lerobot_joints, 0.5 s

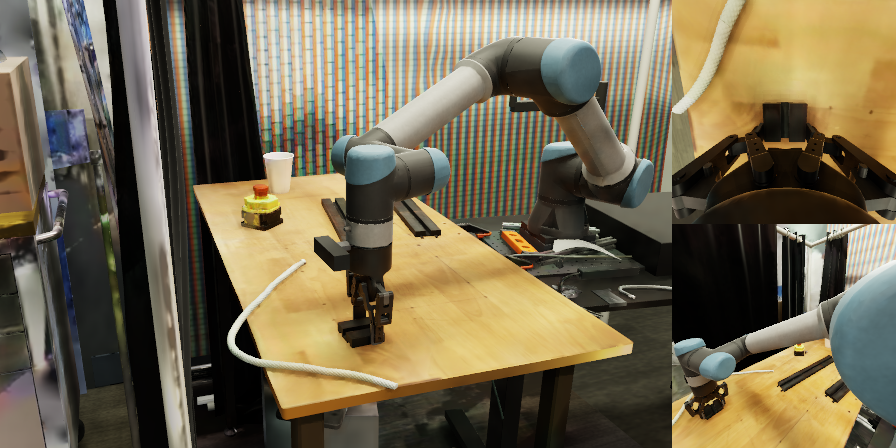R joints -150 -40 62 -112 -90 18, 620 507 15, 0 1 -100, 20 -98 -1, 60. Camera 836 1434 530, -16 -93 -33, -98 17 0
{"j1.pos": -150.4, "j2.pos": -40.1, "j3.pos": 61.9, "j4.pos": -111.7, "j5.pos": -89.7, "j6.pos": 17.8, "grip.pos": 70}

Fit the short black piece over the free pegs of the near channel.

{"j1.pos": -150.4, "j2.pos": -42.2, "j3.pos": 61.5, "j4.pos": -109.4, "j5.pos": -90.0, "j6.pos": 18.5, "grip.pos": 23}
